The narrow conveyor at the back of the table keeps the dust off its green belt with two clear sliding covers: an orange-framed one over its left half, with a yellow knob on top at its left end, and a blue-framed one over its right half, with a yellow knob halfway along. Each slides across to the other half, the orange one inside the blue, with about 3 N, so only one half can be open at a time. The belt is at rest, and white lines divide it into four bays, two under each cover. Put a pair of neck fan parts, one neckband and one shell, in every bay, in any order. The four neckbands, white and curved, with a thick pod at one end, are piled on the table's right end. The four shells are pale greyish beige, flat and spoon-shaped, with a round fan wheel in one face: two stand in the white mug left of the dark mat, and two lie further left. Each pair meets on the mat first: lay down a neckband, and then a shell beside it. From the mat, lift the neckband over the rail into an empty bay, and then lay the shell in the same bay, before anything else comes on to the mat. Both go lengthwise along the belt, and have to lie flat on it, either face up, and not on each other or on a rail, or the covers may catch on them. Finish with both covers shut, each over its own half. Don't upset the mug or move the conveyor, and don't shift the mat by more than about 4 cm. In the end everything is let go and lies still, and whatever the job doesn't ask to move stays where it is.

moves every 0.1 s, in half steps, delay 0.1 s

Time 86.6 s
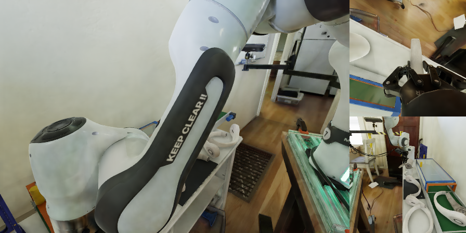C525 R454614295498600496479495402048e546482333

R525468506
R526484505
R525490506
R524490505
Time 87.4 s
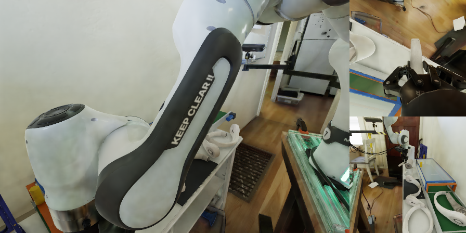C525 R457610295499600497480496402048e547478333

R504494502
hold
hold
R499504498
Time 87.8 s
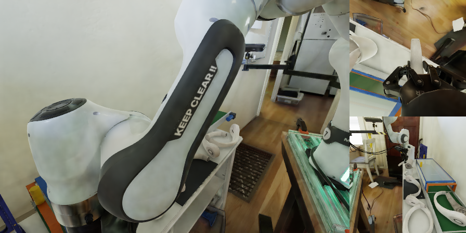C525 R458609296500600496480496402048e548476334

R498504497
R496504498
R496504498
R496504498
R496504498
R496504498
R500478500
R507452502
R505398504
R508352504
R521336517
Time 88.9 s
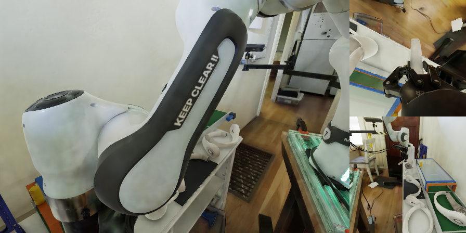C525 R457604295499600496480496402048e549473334

R536340530500498497490
R565382569502488496490
R588422602502480493490
R610462630502470493490
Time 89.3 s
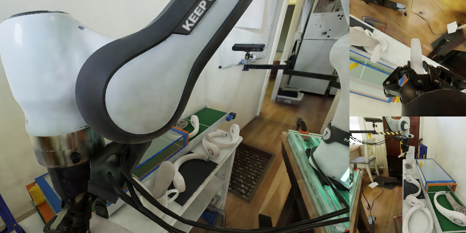C525 R459582299500600496483496401048e557459338

R625484644501464492490
R631490644501458492490
R628490641500454493490
R623486635499450496490
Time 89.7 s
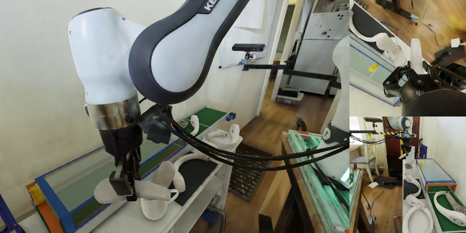C525 R475580321508600498502498400048e565449347

R621486632499448496490
R618484631498446497490
R615484631498446497490
R613486635498446497490
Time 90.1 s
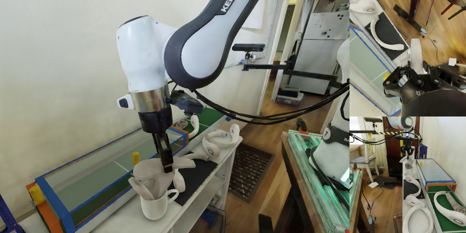C525 R494580344516599499532494405048e575441354

R612486636498448497490
R610486640498452497490
R611486645499454498490
R602502636500462500490
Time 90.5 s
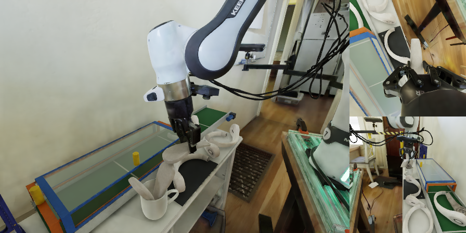C525 R509580362521598499551488415048e583436358

R590518625501470502490
R560564585504482505490
R533604553505488506490
R504646525505494506490
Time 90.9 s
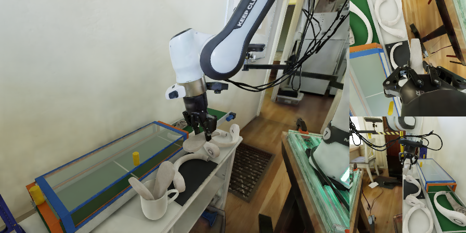C525 R523584379523597501562486423048e586435362

R484676512502496506490
R476676508
R472666509
R469630509505502504490
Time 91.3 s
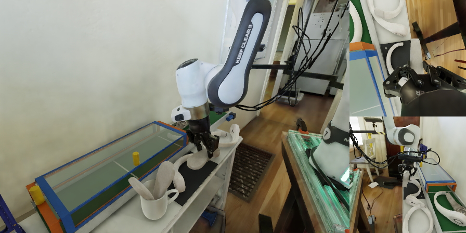C525 R526606380522597501565486425048e574444368

R467598510505502504490
R467570510506502505490
R469554512508502507490
R474534512508502507490
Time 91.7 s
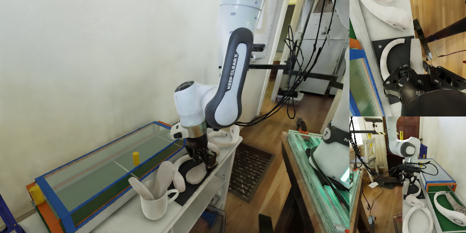C525 R525621380523597500565485425048e564455372

R480522510508502507490
R484512509506502505490
R484506509506502505490
R484506509506502505490
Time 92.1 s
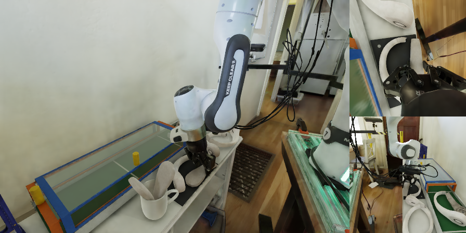C525 R525623381523597501565485425048e562457372

R486506508506502505490
R486506508506502505523
R485506507506502505523
R485506507506502505523
R485506507506502505515
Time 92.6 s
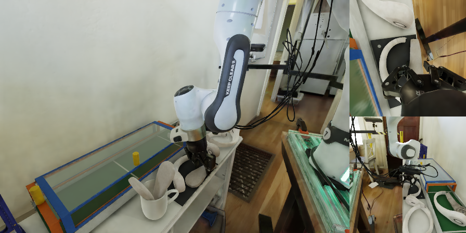C525 R525623381523597501565485425060e562458372

R486506505505502506506
R490504503
R494504502
R497502502
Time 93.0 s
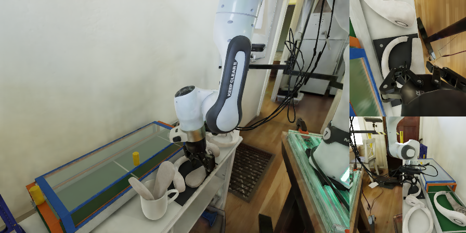C525 R524624381521598503564489424071e561458371

hold
hold
hold
hold
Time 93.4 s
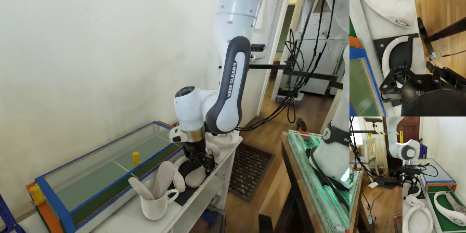C525 R523624382520598503564489424071e561458371

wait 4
R506484498
R510468497
R504440495501510502500
R497414492504522502500
R479408489509556506500
R467412483512586509500
R467424477513608510500
